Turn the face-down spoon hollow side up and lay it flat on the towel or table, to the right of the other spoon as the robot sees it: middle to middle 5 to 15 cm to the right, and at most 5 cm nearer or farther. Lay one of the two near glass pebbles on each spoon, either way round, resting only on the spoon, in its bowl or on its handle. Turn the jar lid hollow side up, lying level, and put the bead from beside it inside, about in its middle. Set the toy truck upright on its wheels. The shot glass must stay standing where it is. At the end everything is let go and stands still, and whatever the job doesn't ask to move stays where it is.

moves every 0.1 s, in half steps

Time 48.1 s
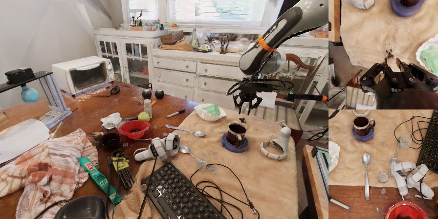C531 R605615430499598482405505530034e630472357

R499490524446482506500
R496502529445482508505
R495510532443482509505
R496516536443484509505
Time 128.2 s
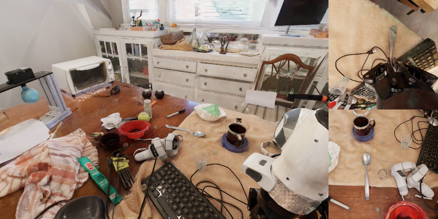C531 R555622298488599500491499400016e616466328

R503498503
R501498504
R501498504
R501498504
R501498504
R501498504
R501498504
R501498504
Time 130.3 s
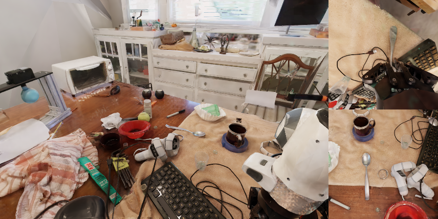C531 R555622298489599501491500400019e617465328

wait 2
R500498500490498502500
R499496498480498503500
R500498496464496505500
R501498491453496505500
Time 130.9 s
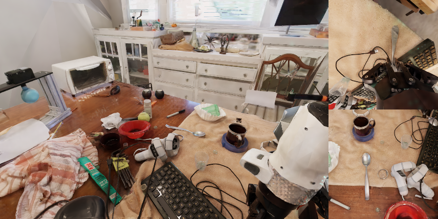C531 R555621300487599494493493400019e618466332

R501504485446496504500
R498506477439496504500
R490504469434496506500
R485500461430496507500
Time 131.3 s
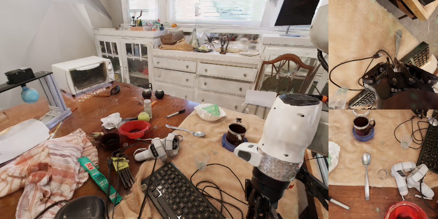C531 R558623302488596473496473404019e622473352

R479496457428496508500
R477494455428496508500
R471490458429496510500
R465488460429496510500
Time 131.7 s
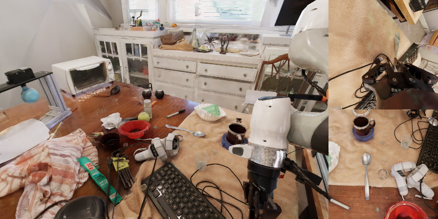C531 R560624301488586451499451413019e631489377

R463486460429496510500
R464484462431496509500
R465484464437496509500
R466486468445496508500
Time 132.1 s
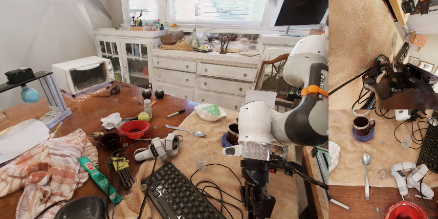C531 R559623299487567427503427432018e650516394

R468490472460498507500
R474494478474500504500
R478496483484500502482
R484500487489500500482
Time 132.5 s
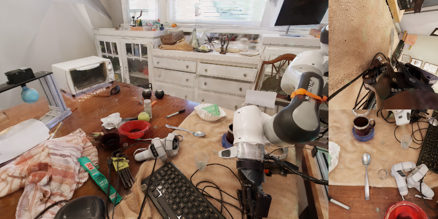C531 R557622297486558420505419441012e655528397

R488502492491500499484
R491502493494500500493
R492502495
R492504497
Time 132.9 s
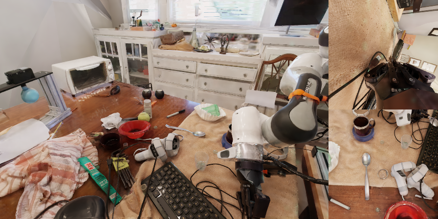C531 R555622296486556418505418443004e655530397

R497504497
R499506498
R502506499
R503506501
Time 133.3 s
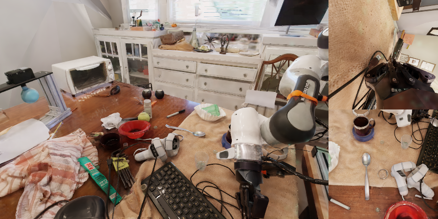C531 R555622296486555418506417444004e655532397

R503504501
R503504501
R503504501
R503504501
R503504501
R503504501
R503504503
R503504503
R503504503
R503504503
R503504503
R503504503
R503502503
R503502503
R503502503501500497514
R503502503501500497511
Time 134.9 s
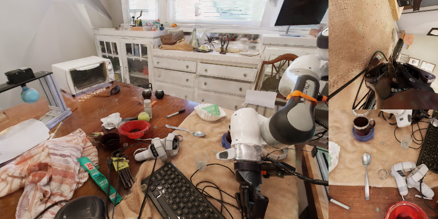C531 R555623296486555418505418444009e655532397

R503502503501500497509
R496492500
R495490498
R495490498
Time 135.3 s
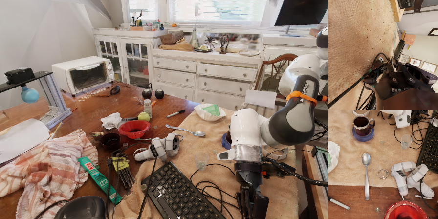C531 R556623296487556418504418443014e654531397

R495490498
R495490498
R495490498
R497492497
R497494497
R499496498
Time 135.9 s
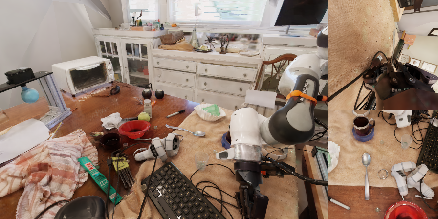C531 R555623296487556418505418443014e654531397

R499498492
R499502487
R499502485
R499502485
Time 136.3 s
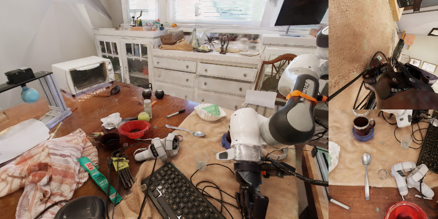C531 R555623296487556418505418443014e654531397

R498502490
R497502493499502503487
R496502495499502503487
R496502495499502503489
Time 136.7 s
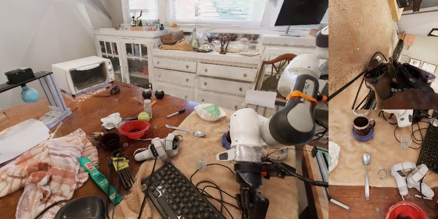C531 R555623295488556418505418443005e653531397

R496502495
R496502495
R496502495
R499502496
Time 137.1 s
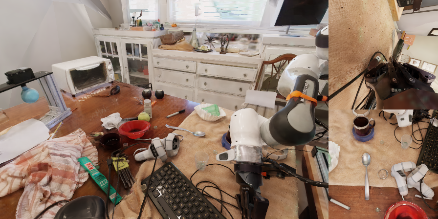C531 R555623295487556418505418443004e653531397

R499502496
hold
hold
hold
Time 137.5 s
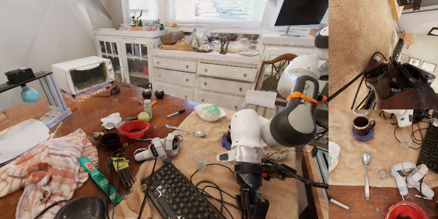C531 R555623294486555418505417444004e653531397

hold
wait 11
R502490512507502495496
R505476519514502492496
R507468534529502487496
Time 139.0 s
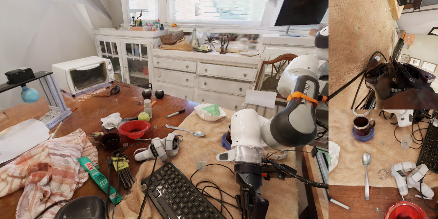C531 R554622295486557419504418442004e653529397

R511458545542502482496
R519456550553502477496
R531460552560502473496
R538470554564502471496
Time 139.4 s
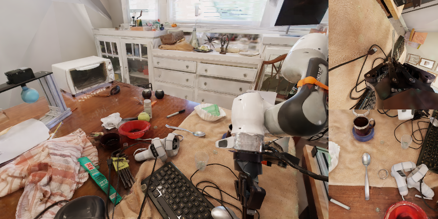C531 R553616301488571431496430429004e650512393

R540478555564502471496
R542484559566502471496
R541488562564504471496
R539488562564506471496
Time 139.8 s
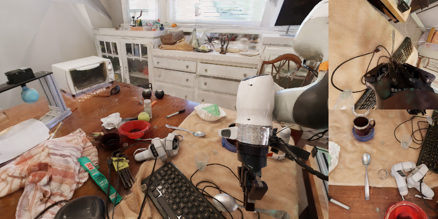C531 R555612308495588452488452413004e646491381

R540490564564508471496
R540492566563508474496
R541494568563510474496
R542498570562510476496
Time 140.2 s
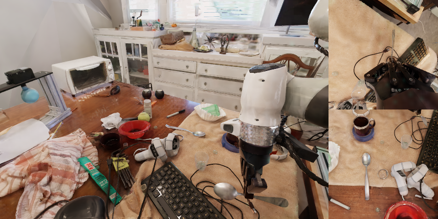C531 R557610315502597474483475405004e643477369

R540498570562512476496
R538502571562512478496
R535502570562512478496
R533504569563512480496
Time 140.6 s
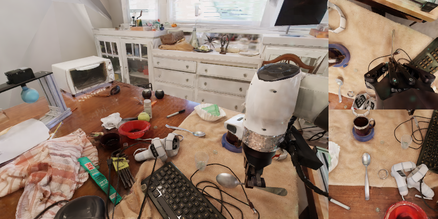C531 R562611324511599502477504403004e637467352

R528504567565510479496
R523504566566510481496
R519504568567510485496
R514502565566510488496
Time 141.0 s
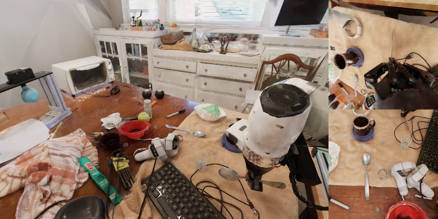C531 R567614333520593529475534409004e628463337

R511502562565510490496
R514514553558510490496
R516526541554512490496
R513534523541510491496
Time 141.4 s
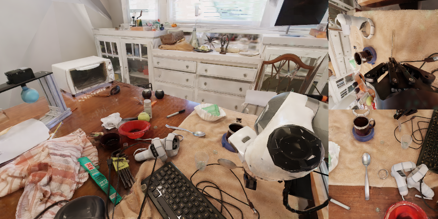C531 R568614341523581554475559423004e620466337

R511538511531510490496
R505536502519508493496
R504534499510506494496
R501522497505506496496
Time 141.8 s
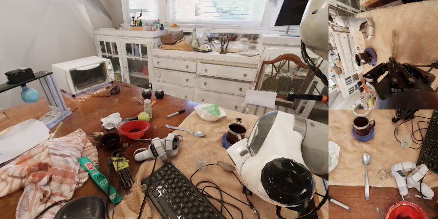C531 R569620343527574562474568431004e609474342

R503510497503504497496
R502502495503504497514
R504502494503502497508
R504502494503502497507
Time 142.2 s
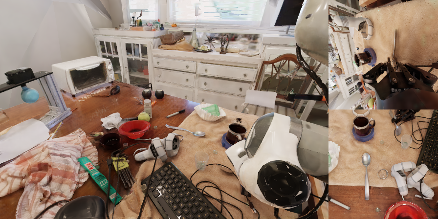C531 R569621343527573562474568432013e608475344

R505500496
R505500496
R503500497
R503500497
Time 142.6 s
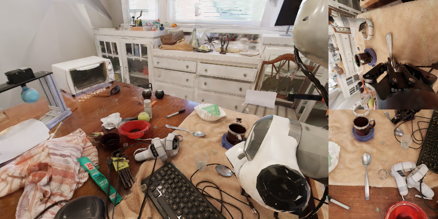C531 R569621343528572563474569433012e607476344

R503500497
R503500497
R503500497
R503500497
R502500493489502504507
R500502489478502509507
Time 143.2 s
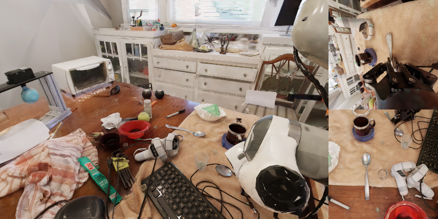C531 R569621343528572564474570433013e606476344

R497504486463500516513
R497508482448498520507
R496512484441496525512
R496516484437496526506
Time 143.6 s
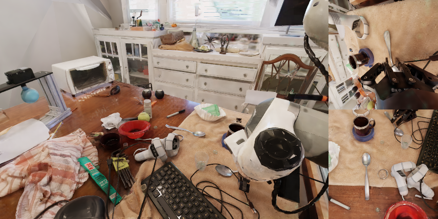C531 R567621343524583551468556424027e615471345

R497516486439494525512
R498518484439494525506
R499516481440494527508
R502516478440494527500
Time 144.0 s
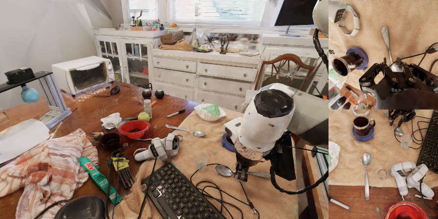C531 R564622345511597524462526411040e626467346

R507514478445494523500
R510512477452494520500
R510508477466494513500e530508534
R510504477479494508500
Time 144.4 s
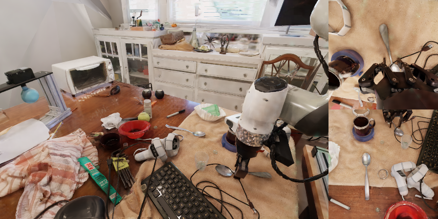C531 R564624344502600504460505409042e632468352

R510502477489494504460
R511502479493494503460
R513502482494494502461
R515502490496494500469
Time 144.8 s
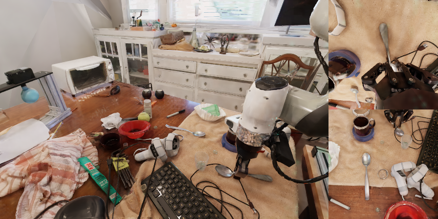C531 R563624342499600501460500408018e632468353

R520504497497494499478
R523504504499494498487
R523504504499494498495
R523504504
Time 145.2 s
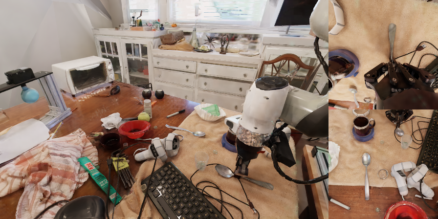C531 R563624341499600500461500408004e632469353

R523504504
R523504504
R523504504
R523504504
R521504505
R521504505
R521504505
R521504505
R521504505
R521504505
R521504505
R521504505
R521504505
R521504505
R521504505
R521504505
R521504505
R520504503
R521476505
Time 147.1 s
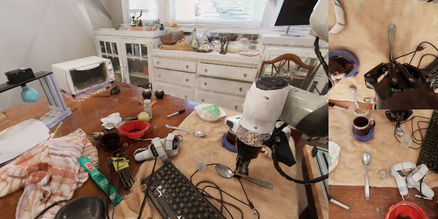C531 R563624341499600500462499408004e633468352

R521448505
R519404510
R512370521508498499496
R505356547509498496496e674498506
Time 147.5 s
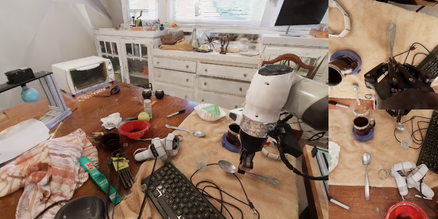C531 R565615340501600497461498408004e643465349

R490340570507498497496e682518533
R481362563e655526541
R465384576498502507496
R463422576497502508496
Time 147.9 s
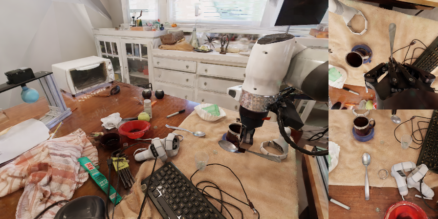C531 R563599350502600500461501408004e659466352

R462446581
R468464562
R467478570
R463488576
